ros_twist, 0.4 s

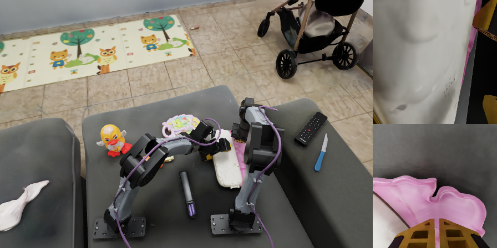R 367 -302 36, -1 -2 -100, -34 -94 2, 0. L 298 -198 46, 1 -74 -67, 4 -67 74, 90. Camera -109 -17 935, 54 -3 -84, -3 -100 1

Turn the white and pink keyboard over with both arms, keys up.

right_twist: {linear: {x: 0.000, y: -0.001, z: 0.002}, angular: {x: 0.00, y: 0.00, z: 0.00}}
right_gripper: {position: 0.000}
left_twist: {linear: {x: 0.000, y: 0.006, z: 0.004}, angular: {x: -0.08, y: 0.00, z: 0.02}}
left_gripper: {position: 0.090}
